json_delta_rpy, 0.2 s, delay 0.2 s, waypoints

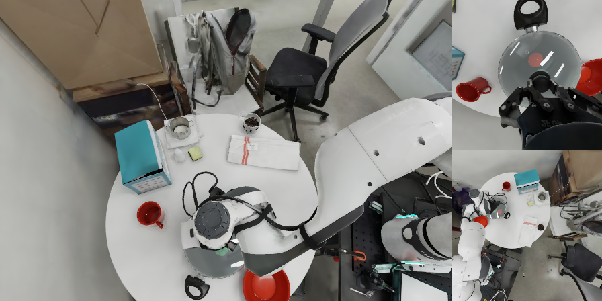R 637 158 148, -1 0 -100, -94 35 1, 46. Camera 599 211 903, 11 -44 -89, -97 -25 1

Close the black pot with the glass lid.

{"arm": {"position": {"x": -0.8, "y": -0.3, "z": 0.7}, "rotation": {"roll": 0.0, "pitch": -0.3, "yaw": 0.4}, "grip": 0.97}}
